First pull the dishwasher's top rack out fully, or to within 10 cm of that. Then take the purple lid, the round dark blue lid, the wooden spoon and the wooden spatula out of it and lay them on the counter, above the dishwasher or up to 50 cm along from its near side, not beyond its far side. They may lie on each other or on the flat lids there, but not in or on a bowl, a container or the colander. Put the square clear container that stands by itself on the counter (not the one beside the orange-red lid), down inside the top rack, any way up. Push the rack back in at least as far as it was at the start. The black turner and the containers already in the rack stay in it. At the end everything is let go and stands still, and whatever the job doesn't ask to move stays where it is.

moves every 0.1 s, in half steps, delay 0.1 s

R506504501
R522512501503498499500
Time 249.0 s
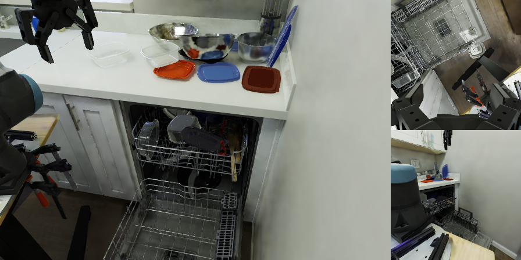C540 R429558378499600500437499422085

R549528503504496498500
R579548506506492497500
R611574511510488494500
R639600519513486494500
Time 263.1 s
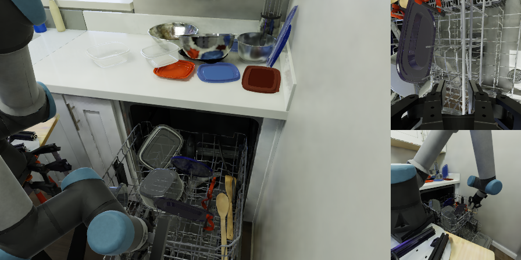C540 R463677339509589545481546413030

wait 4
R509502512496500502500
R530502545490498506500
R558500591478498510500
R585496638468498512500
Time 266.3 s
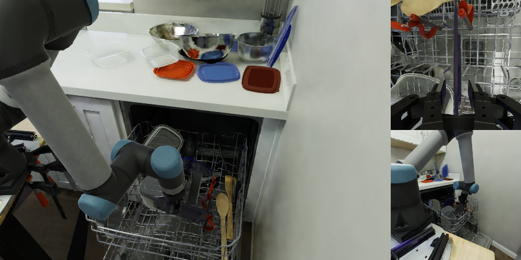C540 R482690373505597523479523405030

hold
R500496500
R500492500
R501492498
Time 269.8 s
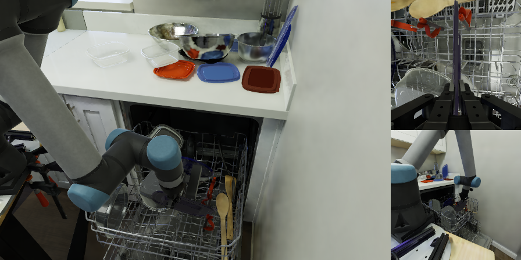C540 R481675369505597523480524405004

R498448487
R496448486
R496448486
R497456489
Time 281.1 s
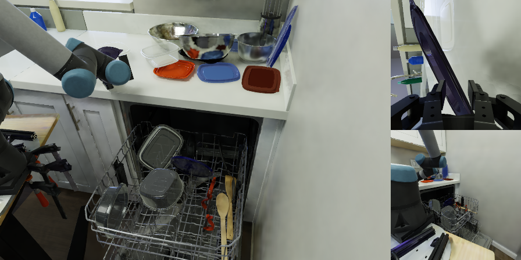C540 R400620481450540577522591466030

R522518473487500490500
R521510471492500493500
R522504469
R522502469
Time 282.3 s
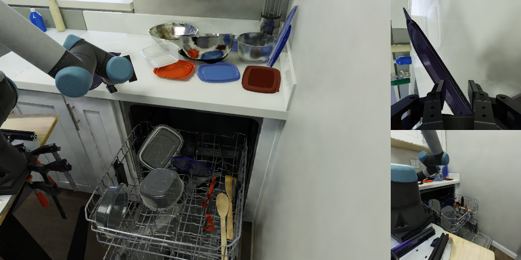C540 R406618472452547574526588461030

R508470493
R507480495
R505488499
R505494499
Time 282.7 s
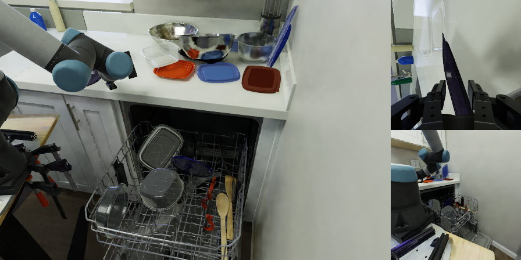C540 R407615471452547574526588461030

R504496500
R504496500
R504498500
hold
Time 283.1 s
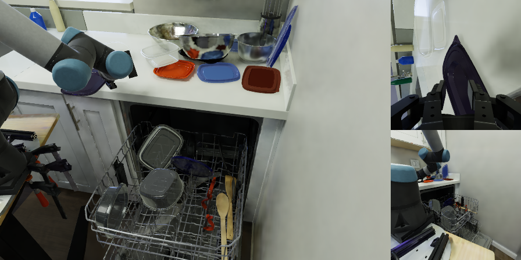C540 R407615471452547574526588461030

hold
hold
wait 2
R538498478494502494500
R624488421480508479500
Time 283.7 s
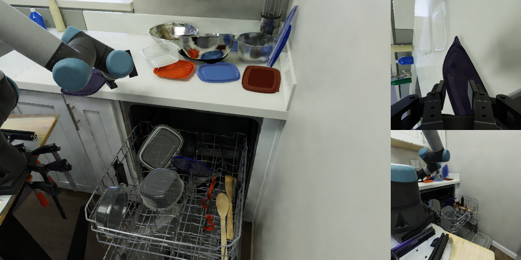C540 R409615470453548574527588460030

R704476356464514466500
R687478367467512469500
R679474360468514472500
R619480400476510482500
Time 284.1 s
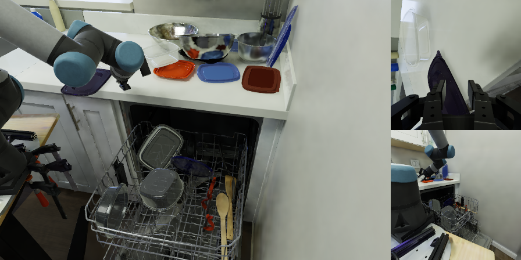C540 R428613457462561569535579449030

R574486434485506489500
R540492463491504495500
R519496483
R507498492
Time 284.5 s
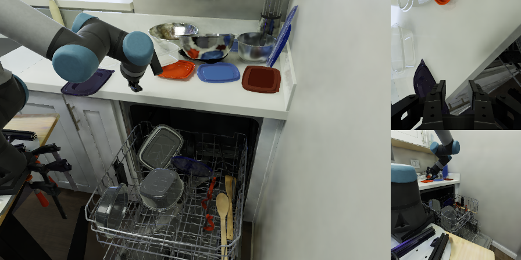C540 R437611449467567566537574444030

R502500497
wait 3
R505506499
R521522491495506501500
R545546482487512502500
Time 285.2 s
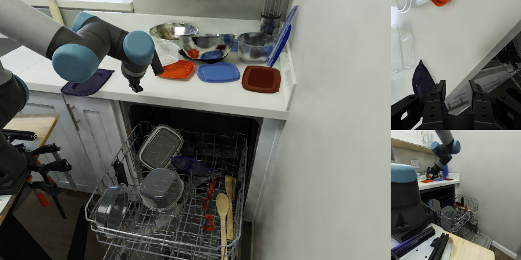C540 R438611448467567566536574443030

R573576468477522503500
R601606452470532504500
R625632438463540504500
R642654425459550504500
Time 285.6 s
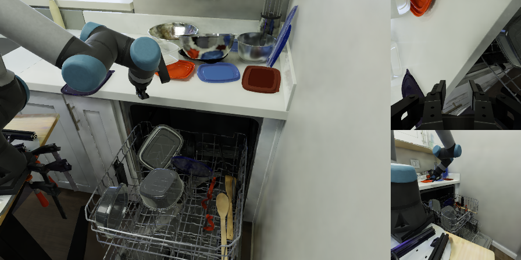C540 R447621444472573562529568433030

R654672413455558502500
R658682406453566501500
R654684399455572497500
R646680397458574497500
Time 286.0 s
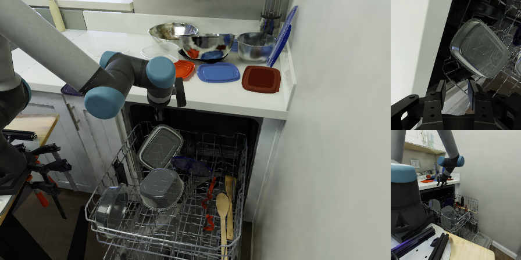C540 R466641434486584552510554416030

R632670398464574495500
R617656404469570494500
R598636413474564492500
R576610428479554493500
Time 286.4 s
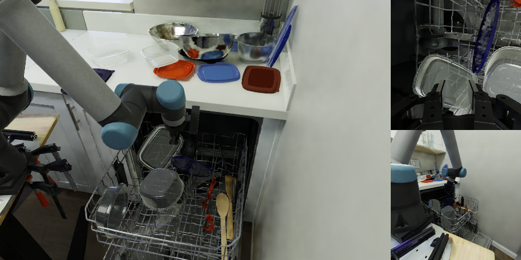C540 R482661422502591540484540410030

R553580447485540494500
R533552466490526497500
R518530480495516497500
R510516490498508499500
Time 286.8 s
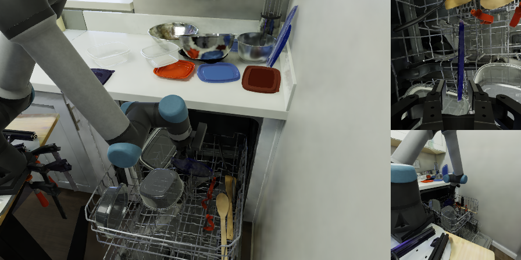C540 R488670416510594534470535411030

R505508496
R501504498
hold
hold
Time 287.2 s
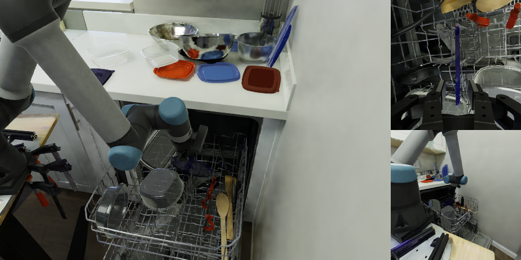C540 R489672415511594534469535412030

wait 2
R503530511
R510586531
R511614541
R510600535
R506572526
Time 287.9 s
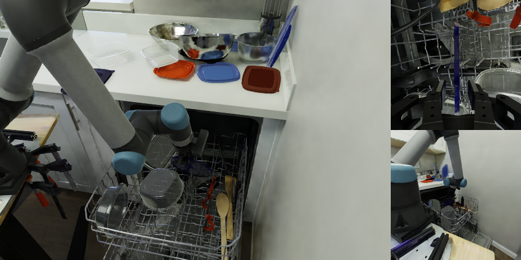C540 R490682418510594534469535412030

R503540515
R502520508
R501508505
R501504503
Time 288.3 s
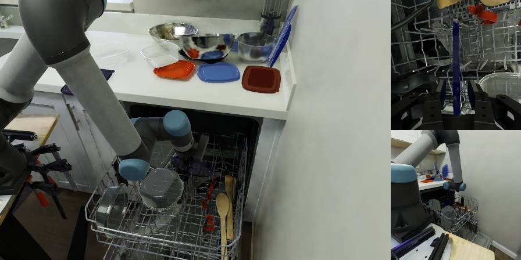C540 R490686420510594534469535412030

hold
hold
R500496500
R501496498
R501496498
R501496498
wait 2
R500498500500500500470
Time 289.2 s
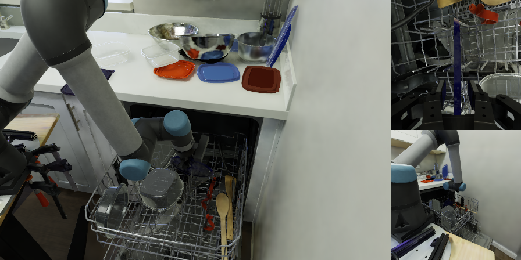C540 R490686420510594534469535412030

R500500500500500500470
R500500500500500500470
hold
R500500500500500500485
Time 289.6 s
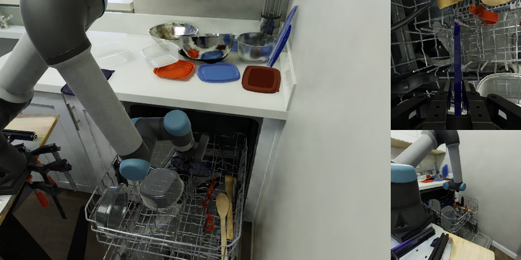C540 R490686420510594534469535412008

R500500500500500500492
R500500500500500500492
R500500500500500500492
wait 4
R498490496
R498478492
R495468488
R495460485
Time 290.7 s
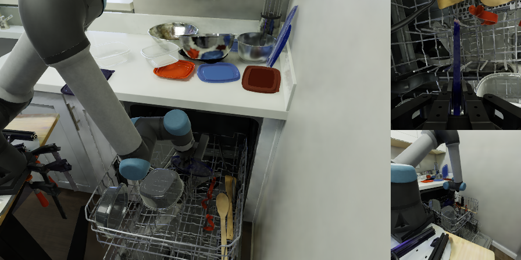C540 R490684419510594534469535412008

R493456484
R495460485
R495460485
R495460485
